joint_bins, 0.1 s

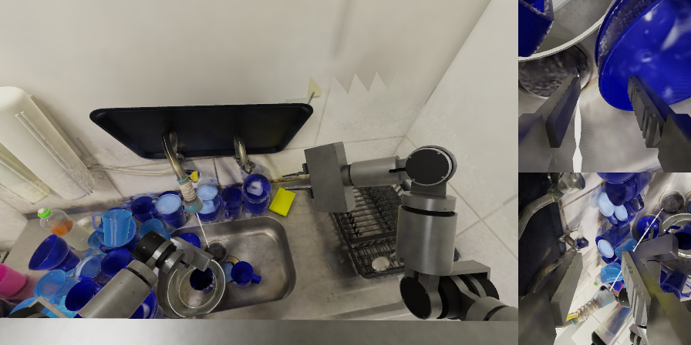R joints 136 -99 -90 -91 38 101 84, 443 -78 473, 37 71 -61, -70 -22 -68, 26. L joints -96 -91 -64 74 16 -56 -6, 426 234 80, 47 6 -88, 37 89 26, 31. Torso joints 152. Base. Camera 81 -2 923, 66 0 -75, 1 -100 0

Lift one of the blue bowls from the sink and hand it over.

128 128 128 128 128 128 128 78 128 127 128 123 131 133 126 99 128 128 128 128
